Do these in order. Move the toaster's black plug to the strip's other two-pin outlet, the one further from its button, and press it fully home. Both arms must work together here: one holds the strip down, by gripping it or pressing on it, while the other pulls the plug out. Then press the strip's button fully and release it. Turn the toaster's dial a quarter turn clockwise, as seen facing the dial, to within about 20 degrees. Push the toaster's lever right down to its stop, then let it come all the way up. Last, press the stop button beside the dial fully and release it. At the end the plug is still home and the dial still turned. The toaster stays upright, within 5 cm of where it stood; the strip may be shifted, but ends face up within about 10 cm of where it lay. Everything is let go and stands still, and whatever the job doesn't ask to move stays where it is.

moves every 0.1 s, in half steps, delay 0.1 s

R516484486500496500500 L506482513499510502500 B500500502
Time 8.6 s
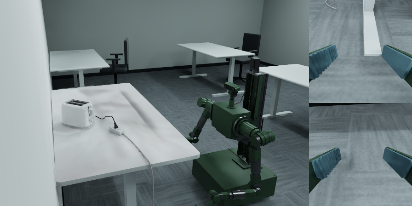C520 R473847794432569476468501595086e599810844 L553860609431569476466498594086e684812651 E500513

R533468474500492500500 L512462526501518504500
R545456465500488500500 L518448534500526506500
R553450460498486499500 L521440542499532508500
R565438449497482501494 L526428552498540510495
R574430442499480502494 L529416561498546510495
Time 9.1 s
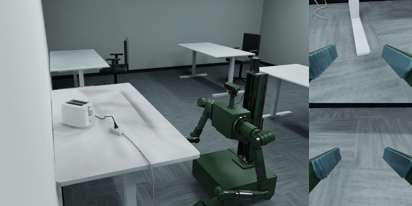C520 R483837787434569470460501591085e603810845 L557848618424565493489498599084e694807635 E500513

R579426439500478500494 L532408565498548510500
R583424436500478500500 L532406565500550511500
R583422436499478502495 L533406567500550511495
R583422436497478501500 L533406567498550510495
R580422437498478499495 L531404567498550512500
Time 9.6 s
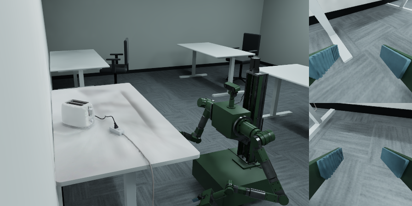C520 R505818770441568458442501582076e606811844 L565825636424558528535500594078e702788600 E500513

R581422436500478500500 L529404566500550513500
R581420436499478502495 L531404567500550511495
R583420436499478502500 L529402566498550510495
R580422438499478502495 L528404563500548511500
R578422439499478502500 L526404563500546511500
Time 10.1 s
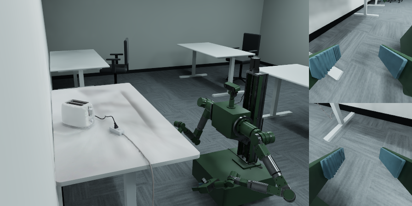C520 R527799754450568447427500568069e601811834 L574802654440552561574506567073e692758573 E500513

R568430446499480502500 L522416557501540509500
R560438452497482501500 L520426552501536509500
R545454465498488499500 L515446540502526507500
R533466474500492500500 L509458529502518505500
R529470479499492502495 L509464527501516504495
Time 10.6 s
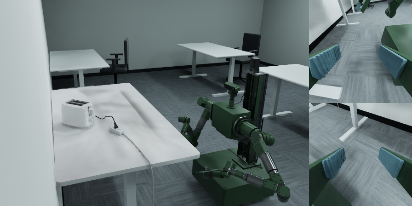C520 R542784741458568439418500557067e594808820 L580784666460549577591512540073e682751569 E500513

R529470479499492502495 L509464527501516504495
R517482489 L505478517501510503500
R505492498 L500490506
R500498500 L501496503
L501496503
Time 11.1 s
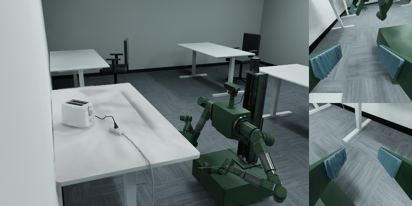C520 R547780738460567437415500553064e592806815 L581779670466548581594513532068e678751569 E500513

L501496504
L499496504
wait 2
R500486500e500486500 L501486503e500486500
R500472500e500472500 L500472500e500472500
R500464500e506462506 L498464499e503464503
R500464500e507458509 L500462500e503462503
R500464500e503460503 L500464500e502462501
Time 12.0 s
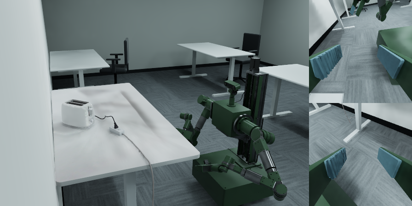C520 R547775738460567437415500553064e591802814 L581775670466548581594514532068e678748569 E500513

R500464500e500462500 L500464500e500464500
R500464500e500464500 L500464500e500464500
R500464500e500464500 L500464500e500464500
R501464498e505460508 L500466500e503464503
R500464500e507458509 L500464500e503462503
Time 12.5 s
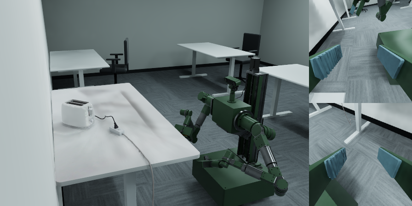C520 R547766738460567438415499553064e591793814 L581765670466548581594513532068e678738569 E500513

R500464500e505460504 L500464500e501464503
R500464500e502462501 L500462500e500464500
R500464500e500464500 L500462500e500464500
R500464500e500464500 L500464500e500464500
R498464499e505460508 L498466499e501464503
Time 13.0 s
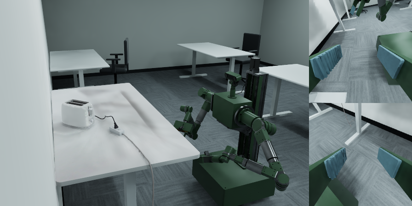C520 R547757738460567438415500553064e591784814 L581756670466548581594514532068e678730569 E500513

R500464500e509458510 L500464500e501462504
R500464500e504460506 L500464500e501464503
R500464500e499464502 L500464500e500464500
R500464500e507460509 L498464499e501464503
R502464501e509458510 L500464500e501462503
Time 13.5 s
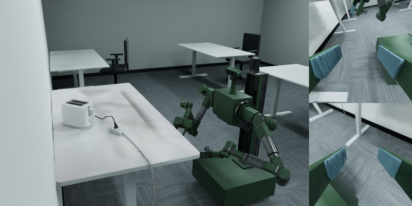C520 R547748738460567438415500553064e590775814 L581748670466548581594514532068e678721569 E500513

R500464500e505462504 L500464500e501462503
R500466500e502464501 L499464502e500464500
R498466499e507460509 L499464502e501464503
R500464500e507458509 L500462500e503462503
R500464500e503460503 L500464500e501464503
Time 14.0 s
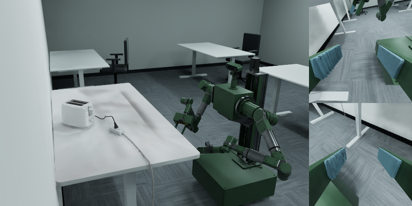C520 R547739738460567437416500553064e591766814 L581739670466548581594513532068e678712569 E500513

R500464500e500462500 L500464500e500464500
R500464500e500464500 L500464500e500464500
R500464500e500464500 L500464500e500464500
R500464500e507460509 L498466499e501464503
R500464500e509458510 L500462500e503462503
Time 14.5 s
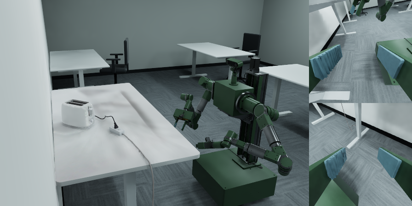C520 R547731738460567437415500553064e590758814 L581730670466548581594514532068e678703569 E500513

R500464500e504460506 L500464500e502462501
R500464500e499462502 L500464500e500464500
R500464500e500464500 L500464500e500464500
R500464500e506460506 L498464499e501466503
R500464500e507458509 L500462500e503462503
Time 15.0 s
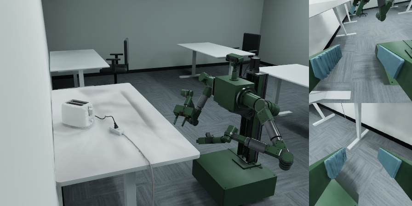C520 R547722738460567438415500553064e591749814 L581721670466548581594514532068e678694569 E500513

R500464500e503462503 L500464500e502462501
R500464500e500464500 L500464500e500464500
R500464500e505460508 L500464500e503464503
R500464500e507458509 L500464500e503462503
R500464500e505462504 L500464500e501464503
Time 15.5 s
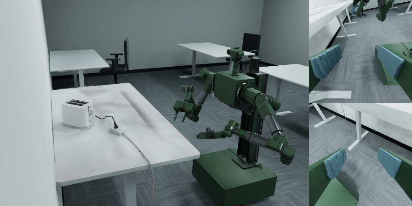C520 R547713738460567437415500553064e591740814 L581712670466548581594513532068e678685569 E500513

R500464500e502464501 L500464500e500464500
R500464500e507460509 L498464499e501464503
R500464500e509458510 L500462500e502462505
R500464500e505460504 L499464502e501464503
R500464500e499464502 L499464502e500464500
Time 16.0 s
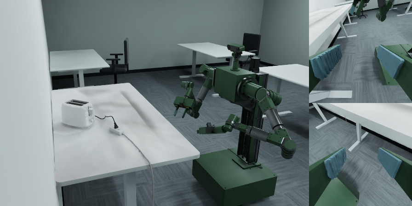C520 R547704738460567437415500553064e591731814 L581704670466547581594513532068e678677569 E500513

R500464500e505460508 L500466500e503464503
R500464500e507458509 L500464500e503462503
R500466500e503462503 L500464500e502462501
R500464500e500462500 L500462500e500464500
R501464498e506460506 L498464499e503464503
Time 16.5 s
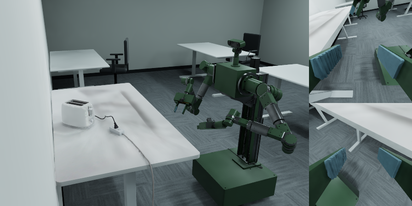C520 R547697738460567438415499553064e591724814 L581696671466548581594514532068e678669569 E500513

R500462500e507456509 L498462499e503462503
R500464500e505460504 L500464500e502462501
R500464500e502464501 L500464500e502464501
R500466500e506462506 L500466500e503466503
R500478500e507474509 L500478500e503476503
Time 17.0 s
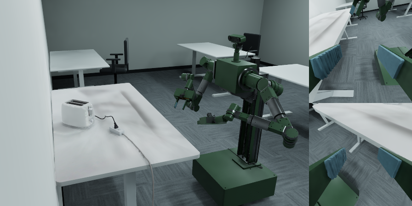C520 R547687738460567437415500553064e591715814 L581686670466548581594514532068e678660569 E500513

R500492500e503490503 L500494500e502492501
Re501498503 Le502500501
Re501498503 Le502498501
Re501498503 Le500498500
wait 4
E500623
E500623
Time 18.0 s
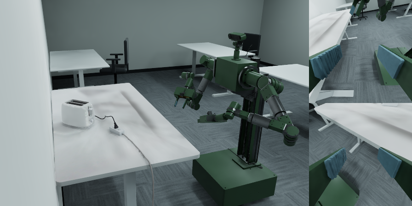C520 R547685738460567437415500553064e591712814 L581685670466547581594514532068e678658569 E500516

E500580
E500522
hold
hold
B505501496
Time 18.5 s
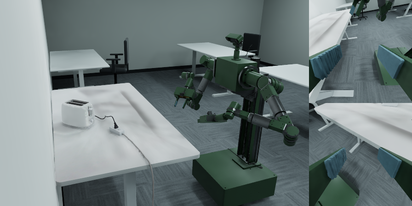C520 R547685738460567437415500553064e591712814 L581685670466547581594514532068e678658569 E500538

B510501493
B514502490
B518503489
B519503488
B519503487
B519503487
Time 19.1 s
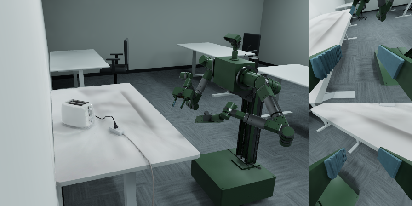C520 R543685739459567438416500555064e589712814 L576685670467547582594513530068e670658567 E500538

B519503487
B519503487
B519503487
B519503487
B519504487
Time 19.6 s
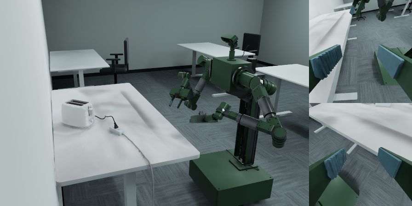C520 R537685740457567439418500557064e585712814 L568685670470547583595513527068e660658565 E500538

B519504487
B519504487
B519503487
B519503487
B519503487
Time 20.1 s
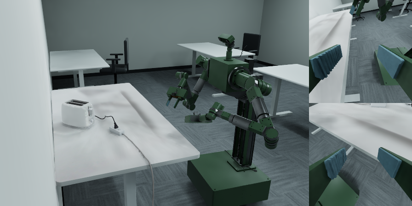C520 R530685741455567441420500560064e581712813 L559685670472547584596513524068e647658562 E500538

B519503487
B518503487
B518503487
B518503487
B519503487
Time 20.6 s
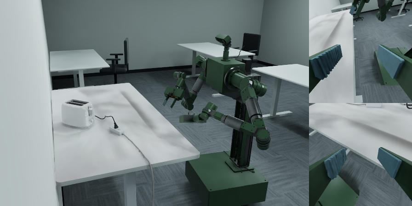C520 R524685742454567442422500562064e577712813 L551685671475547584597513521068e636658560 E500538

B519504487
B519504487
B519504487
B519503487
B519503487
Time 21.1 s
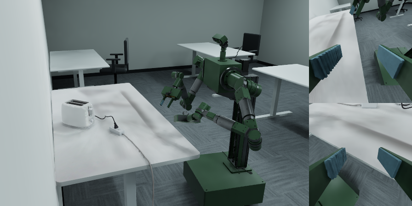C520 R518685744452567444424500565064e573712813 L543685672478547585597513518068e624658558 E500538

B519503487
B519503487
B519503487
B519503487
B519503487
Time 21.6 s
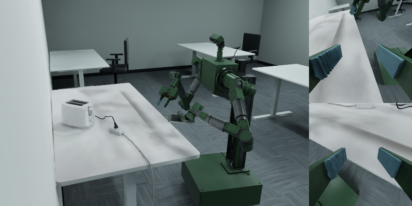C520 R513685745450567445426500567064e570712813 L536685673480547586598513515068e614658557 E500538

B519502487
B519502487
B519502487
B519502487
B519502487
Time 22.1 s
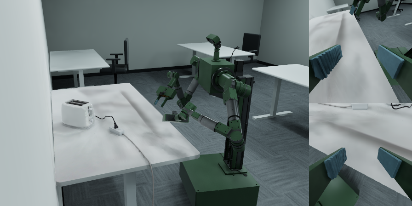C520 R507685747448567447428500569064e566712813 L527685674483547586598513512068e601658555 E500538

B519502487
B519502487
B519502487
B519502487
B519502487
